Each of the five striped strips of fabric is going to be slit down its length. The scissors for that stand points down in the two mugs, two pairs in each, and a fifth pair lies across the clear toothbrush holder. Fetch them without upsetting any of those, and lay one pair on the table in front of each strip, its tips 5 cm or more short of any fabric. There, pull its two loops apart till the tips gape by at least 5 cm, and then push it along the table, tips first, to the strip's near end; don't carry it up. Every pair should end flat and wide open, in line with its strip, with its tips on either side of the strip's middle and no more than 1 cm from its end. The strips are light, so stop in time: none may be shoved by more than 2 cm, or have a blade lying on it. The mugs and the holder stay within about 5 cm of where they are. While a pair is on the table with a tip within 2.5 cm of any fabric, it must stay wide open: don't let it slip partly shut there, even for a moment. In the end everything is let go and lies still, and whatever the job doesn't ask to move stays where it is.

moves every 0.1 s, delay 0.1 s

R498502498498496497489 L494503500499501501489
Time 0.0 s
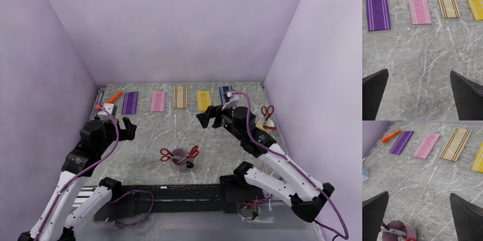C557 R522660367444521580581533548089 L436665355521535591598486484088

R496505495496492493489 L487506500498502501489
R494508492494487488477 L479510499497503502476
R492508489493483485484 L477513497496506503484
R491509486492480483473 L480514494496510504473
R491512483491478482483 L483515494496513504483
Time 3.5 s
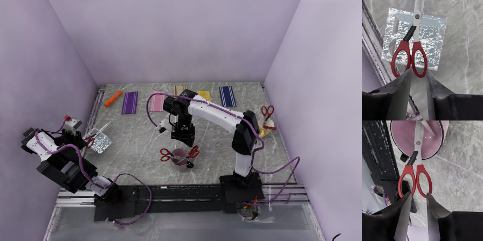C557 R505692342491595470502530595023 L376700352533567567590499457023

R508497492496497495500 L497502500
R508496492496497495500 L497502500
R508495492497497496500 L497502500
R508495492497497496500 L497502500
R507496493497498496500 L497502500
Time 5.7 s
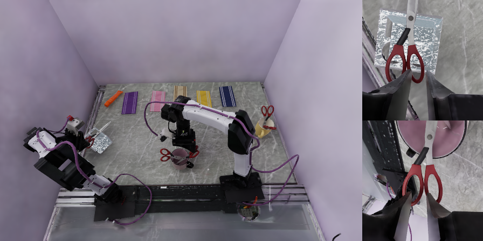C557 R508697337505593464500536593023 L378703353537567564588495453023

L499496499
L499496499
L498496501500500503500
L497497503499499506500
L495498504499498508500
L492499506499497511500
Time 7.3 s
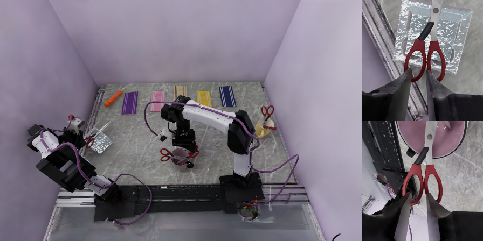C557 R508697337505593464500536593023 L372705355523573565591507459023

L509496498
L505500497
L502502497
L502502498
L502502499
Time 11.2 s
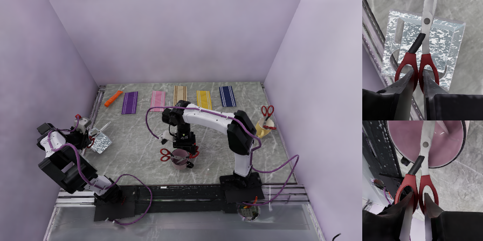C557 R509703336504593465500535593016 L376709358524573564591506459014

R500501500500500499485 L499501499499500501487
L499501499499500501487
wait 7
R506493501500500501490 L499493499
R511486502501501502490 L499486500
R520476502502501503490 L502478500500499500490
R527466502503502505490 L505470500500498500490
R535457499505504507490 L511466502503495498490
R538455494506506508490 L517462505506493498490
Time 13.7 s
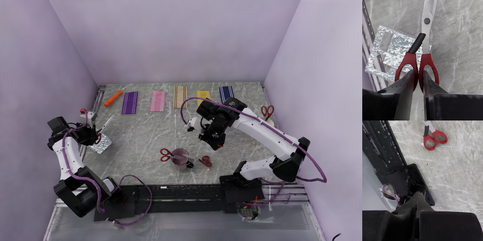C557 R530683333476597493530514594000 L390698358513571570597505476014

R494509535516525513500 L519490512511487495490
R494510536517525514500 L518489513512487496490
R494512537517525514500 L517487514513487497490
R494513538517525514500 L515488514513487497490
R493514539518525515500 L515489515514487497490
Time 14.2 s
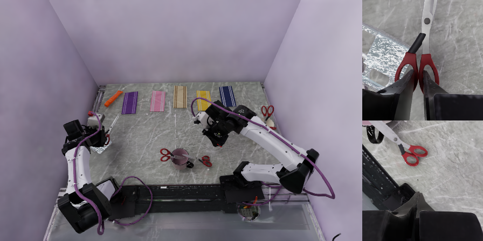C557 R531689341468594515555505583000 L399702358507568573599503487014

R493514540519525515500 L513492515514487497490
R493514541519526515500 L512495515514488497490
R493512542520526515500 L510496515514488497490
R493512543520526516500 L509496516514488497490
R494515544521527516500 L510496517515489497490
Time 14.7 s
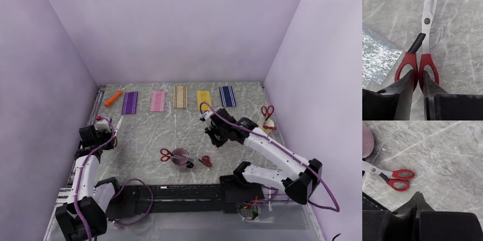C557 R532699350467587537575501566000 L406709358500566575600502498014

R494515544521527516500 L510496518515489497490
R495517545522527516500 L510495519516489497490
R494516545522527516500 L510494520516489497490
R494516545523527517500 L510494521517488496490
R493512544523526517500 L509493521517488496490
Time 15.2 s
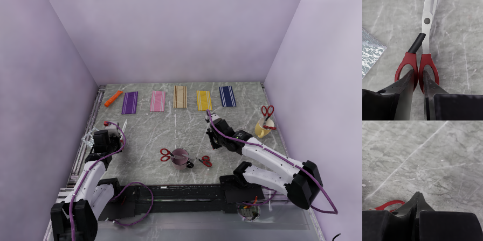C557 R533713359473577558591501542000 L412719358495564576600502506014

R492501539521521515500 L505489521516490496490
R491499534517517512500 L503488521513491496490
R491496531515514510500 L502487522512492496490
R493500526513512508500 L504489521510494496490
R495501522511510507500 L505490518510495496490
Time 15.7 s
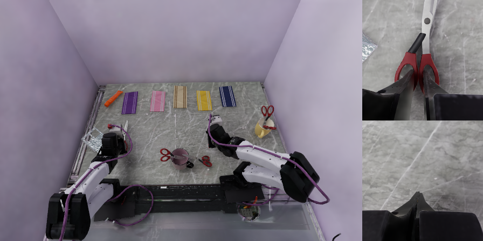C557 R533722367481568571597504522000 L414724359488563577599502513014

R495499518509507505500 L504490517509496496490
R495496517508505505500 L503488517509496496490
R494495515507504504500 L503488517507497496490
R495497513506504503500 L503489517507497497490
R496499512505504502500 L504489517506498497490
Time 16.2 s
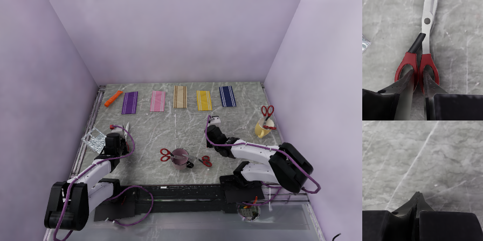C557 R533726369485567572598503517000 L414728359486565575599503516014

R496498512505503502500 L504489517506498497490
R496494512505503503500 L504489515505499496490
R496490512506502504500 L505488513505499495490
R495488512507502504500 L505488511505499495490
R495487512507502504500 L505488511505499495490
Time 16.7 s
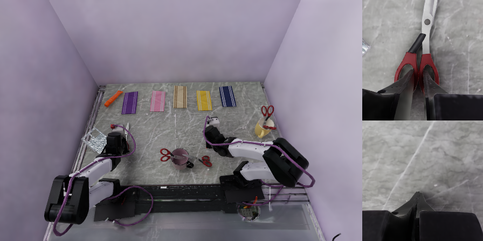C557 R533729369488569571599501516000 L414729360485564575598504517014

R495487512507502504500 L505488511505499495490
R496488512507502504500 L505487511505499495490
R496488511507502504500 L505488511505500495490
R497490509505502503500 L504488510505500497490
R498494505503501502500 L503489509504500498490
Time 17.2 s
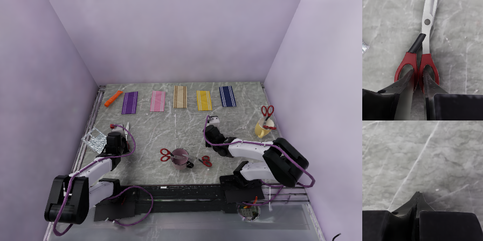C557 R532727371487566574599503515000 L415728361486564575598501518014

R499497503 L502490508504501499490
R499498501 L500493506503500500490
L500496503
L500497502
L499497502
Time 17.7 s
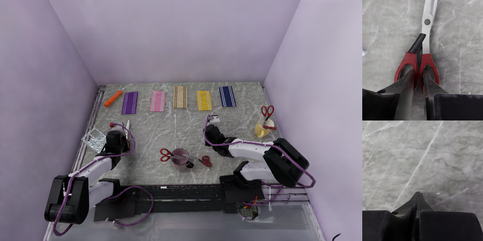C557 R531726372486564575599504515000 L416727363487563577598499518014

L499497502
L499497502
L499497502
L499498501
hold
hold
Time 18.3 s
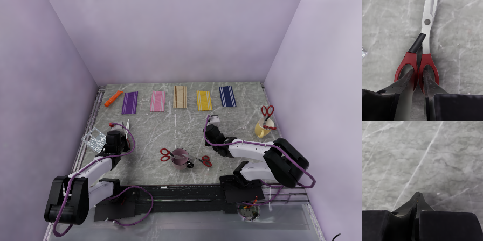C557 R531726372486564576599504515000 L416726363487562577598499518014

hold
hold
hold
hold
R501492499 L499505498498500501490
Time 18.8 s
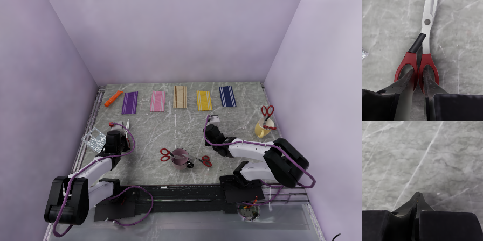C557 R531726372486564575599504515000 L416726363487562578598498518014

R502483499 L499508497495499501490
R501475497500497500514 L499510496494499501490
R502473494500494499506 L499512496494499501490
R504485487498487497507 L498509496495499501514
R504496482497480496500 L498507496496499501500
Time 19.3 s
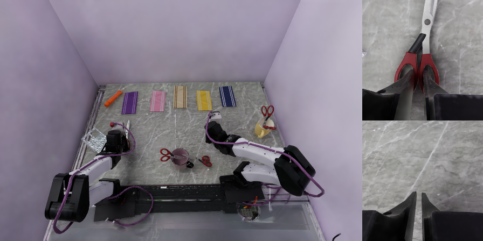C557 R531716373483561577599507516006 L416727363487564576598499518014

R503504478496474495508 L499505497497499501511
R501510475496470495506 L499506496497499501500
R500516472495467494510 L498507495496499501515
R499519470495465493506 L499508496496499500515
R498518470495464494508 L499506497496499500527
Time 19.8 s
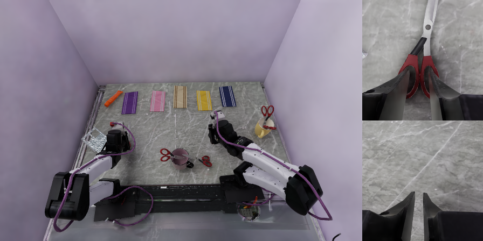C557 R533712368466560572592506538015 L415727363486564576598500519035

R496517469496463495500 L500505499497500500517
R495517468496463496500 L500503500498500500528
R493518466495462496500 L500503500498500499517
R493516466496462497500 L500503500499500499527
R492514466496462498500 L500502501499500499517
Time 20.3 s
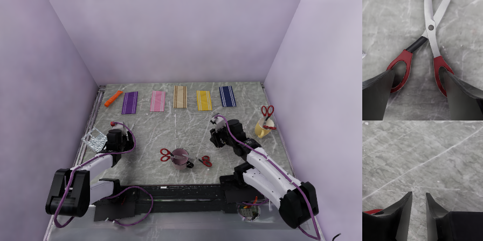C557 R534712362447563557575503566021 L415728364486565575598500519074

R492509467497462499500 L501502500499500499512
R491505468498461500500 L501502500
R490501469499462502500
R490499470499462503500
R491499469499462504500
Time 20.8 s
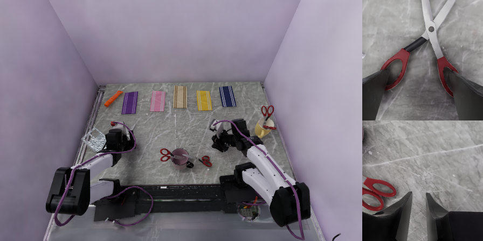C557 R535715354434567534548503588021 L415728364486565574598501519088

R491499469499462504500
R492499468498463505500
R492498467498464506500
R492496467498465506500
R492495466498465507500
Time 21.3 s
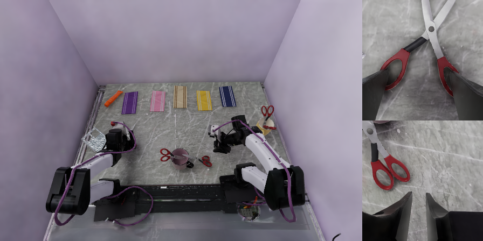C557 R536716347429570507513504599021 L415729364486566574598501519088

R493498467498469507500
R493501469497473508500
R493502473497479508500
R492501479497486508500
R491501484497490508500
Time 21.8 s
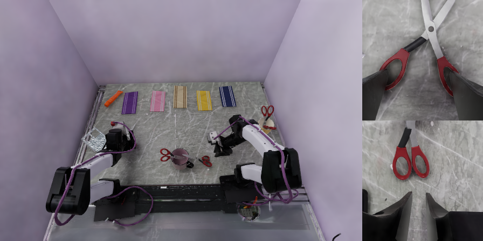C557 R537718340431570484482505598021 L415729364486566574598500519088

R491502486496493507500
R491505485495495507500
R491505485495496507500
R491504485495496507500
R491504485495497507500
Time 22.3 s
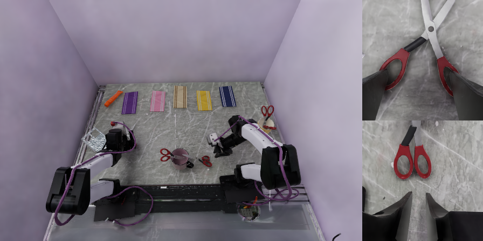C557 R537719340431570481477503597021 L415729364486566574598500519088

R491503485495497507500
R491502485495498507500
R491501485495498507500
R492501485494498507500
R492500487495498506500
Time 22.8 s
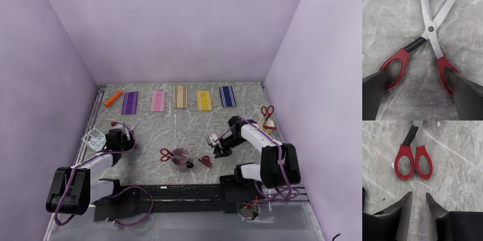C557 R537720339431569480476504597021 L415729364486566574598500519088

R494498491496499505500
R496498494497499503500
R498498496
R500499496
R501500497
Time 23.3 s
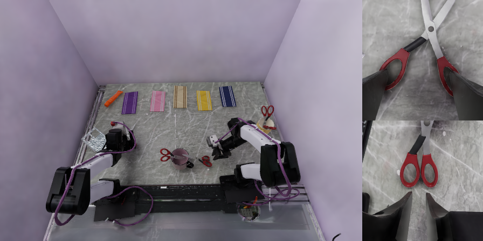C557 R535720337427565477474505596021 L415729364486566574598500519088

R501500498
hold
hold
hold
hold
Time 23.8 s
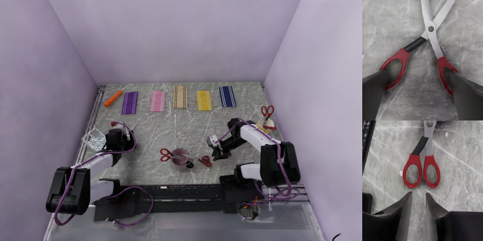C557 R535720336428565476474506596021 L415729364486566574598500519088

hold
R494506500502501498500 L499500502
R488511499503502497500 L499501505
R483515499504502497500 L499501507500501500500
R482515505505504497500 L500500509
R483514511504506498500 L500499510
R484513513504506498500 L500499511
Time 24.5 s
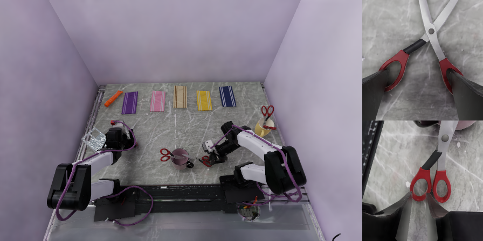C557 R530723331430566473470507595021 L415729366486567573598500519088

R489509515505506498500 L500500512502503501500
R494507514505505498500 L499500512502503501500
R498505513504505498500 L499500513502503501500
R500504512504504499500 L500500513501503501500
R500503511505503499500 L500501513501504501500
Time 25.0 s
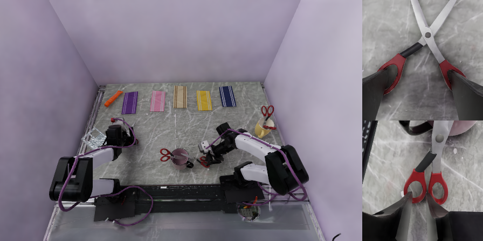C557 R527725332429566475473508596021 L415729370486566574598499519088

R501503510505502499500 L500501512501504501500
R501502509504502499500 L500501512501504501500
R500501508503502499500 L500501512501504501500
R500500505 L500501512500504501500
R500500503 L500501512500504501500
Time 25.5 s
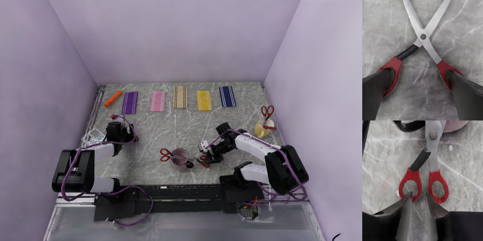C557 R527726334430568478475506597021 L414729375488566574598499517088

L501501511500504501500
L501501511501504502500
L501501511501504502500
L500501512501504502500
L500501512501504501500
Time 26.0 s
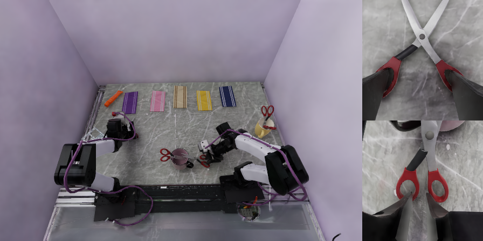C557 R527727334430568479475505597021 L414729379489566575599499516088

L500501511501504501500
L501501509501504501500
L501501508501504501500
L501501509501504501500
L501501508501504501500
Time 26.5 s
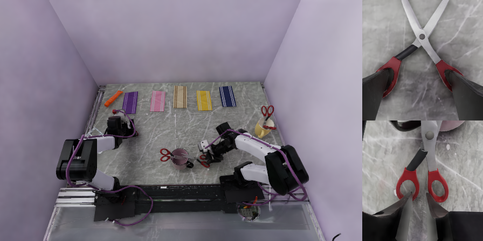C557 R527727334430568479475505597021 L414729383490565575599499514088

L501501506500504501500
L502501503500503501500
L502501501500503501500
L501501500
L501502500
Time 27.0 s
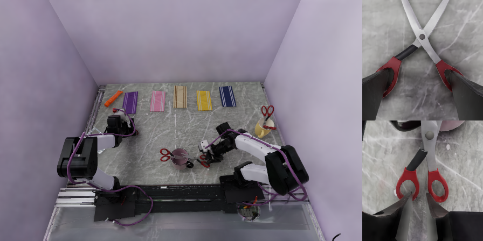C557 R527727334430568479475505597021 L414729385491565575599499513088

hold
hold
hold
hold
hold
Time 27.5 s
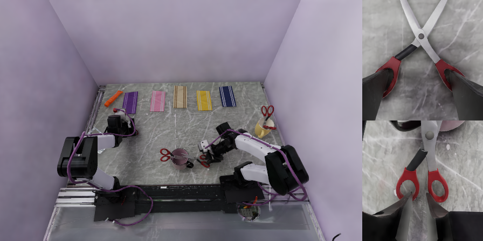C557 R527727334430568479475505597021 L414729385492565576599500511088

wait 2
R502497500
R505496500
R506493501501499501505
R506492500500498502505
R502491499500497502509
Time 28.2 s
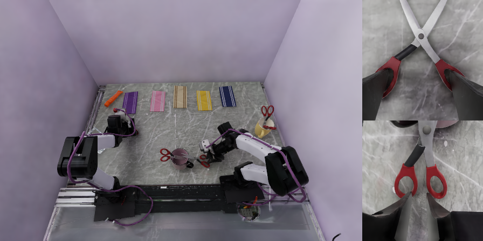C557 R528726335430568481477504597024 L414729385492565576599500511088

R498491499500497503506
R495492498500496504509
R494493498500497504506
R492495498499497504505
R491498498499498503500
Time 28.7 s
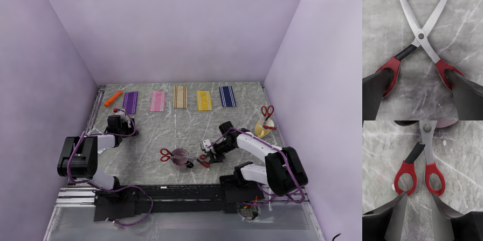C557 R529725336429568480475502597036 L414729385492565576599500511088

R489500498499498503500
R488502498499499503500
R491502496
R492504495497500502500
R492506493497500501500
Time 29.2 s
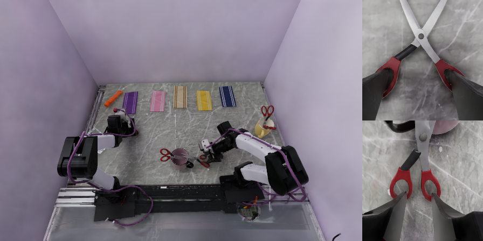C557 R526725336428567481474499597037 L414729385492565576599500511088

R493506492497499501500
R495504493497500501500
R497503495497500500500
R498502495497500500500
R499502494497500500500
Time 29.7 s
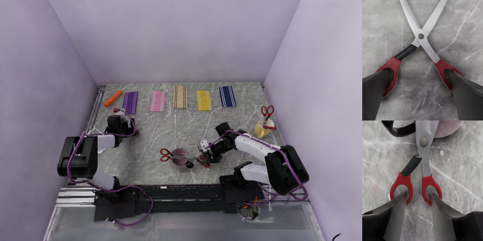C557 R525726336428566481474500597037 L414729385492565576599500511088

R499502494497500500500
R499502495
R499502496
R499501498
hold
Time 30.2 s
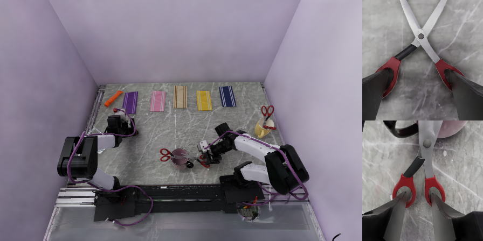C557 R525727335428566479474502597037 L414729385492565576599500511088

hold
hold
R499499499500499500487
R499498499500499500487
R499499500500500500466
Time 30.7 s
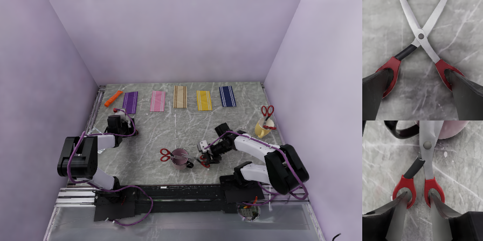C557 R524727334428566479474502596029 L414729385492565576599500511088

R500499501500500500475
R500499501500500500485
R500499501501500500486
R500499501501500500486
hold
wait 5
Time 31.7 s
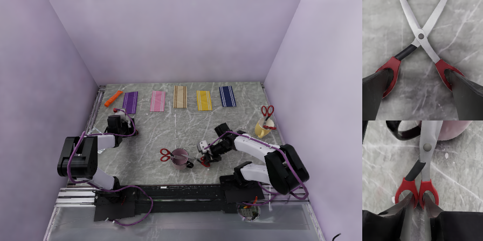C557 R524727334428565478473503596015 L414729385492565576599500511088

hold
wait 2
R503491503 L500491499
R506483505 L500482499
R507478510499504498490 L504470495499502502485
R507476514499507497490 L507459494500504503485
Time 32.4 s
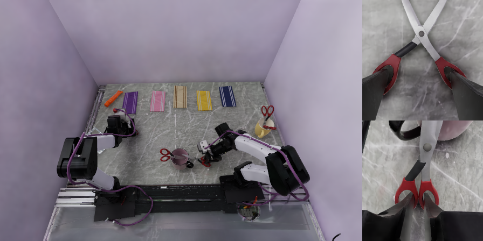C557 R525725334428566479474503596015 L414729383492567574599500511086

R506484515497513494490 L515450493501508507468
R507493514494518491490 L521446493501512510478
R506498511494516492490 L518458497501511509485
R505498515494518491490 L516463492499512511478
R503498519495520491490 L515465487498512513479
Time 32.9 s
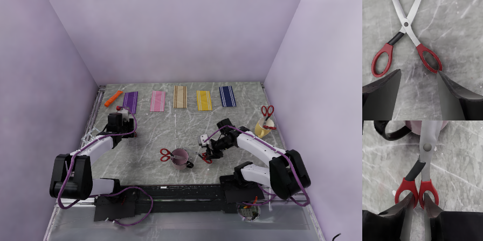C557 R526721337429569485487509599015 L421718377498570571600503500049

R502497519497517492490 L512466491500511512485
R501497522498519492490 L518458491502513513490
R501497524498521492490 L517456490502513513491
R500496522499518493490 L512462493502510512493
R500496524499519492490 L516459490502512512500
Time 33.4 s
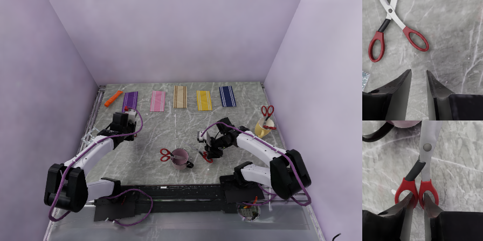C557 R528722340435575492509517598015 L428712369501575566598513484023

R500496526499521492490 L515459486501512513500
R499496524500518493490 L513462490502510512500
R500496526500519492490 L517459488502513512500
R500496527500521491490 L515459485502512513500
R500496525501518493490 L512463489502510511500
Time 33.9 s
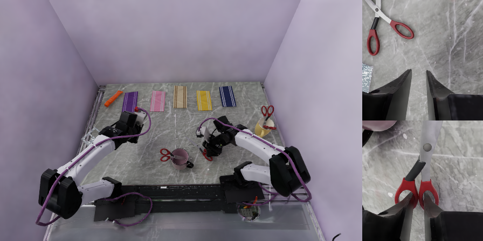C557 R528723344442582499529522593015 L436704362503579561592522467022

R500496526501520493490 L516460487502512511500
R501496527500521492490 L515460484502512512500
R500496525501518493490 L511463488503510511500
R500496527501520492490 L516463485502512511500
R501496527500521491490 L514465483500511512500
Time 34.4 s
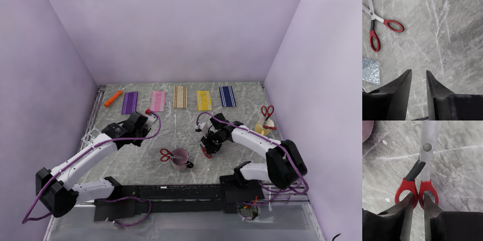C557 R529724348451587505549523584015 L444695354505582557582530451022

R501496525501518493490 L511469488501509511500
R502496526500520492490 L513469488501509509500
R504497525500522491490 L509471488501507509500
R504497527498525489490 L506474493503504507500
R505498527498526488490 L505478498504502504500
